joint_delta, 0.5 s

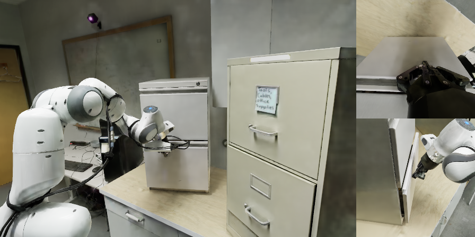R joints 26 14 -17 -118 21 159 -29, 689 121 272, 47 17 -87, -37 93 -2, 0. Camera -171 -562 739, 81 55 -23, 55 -83 -5

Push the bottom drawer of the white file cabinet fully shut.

R492551507575514474508499
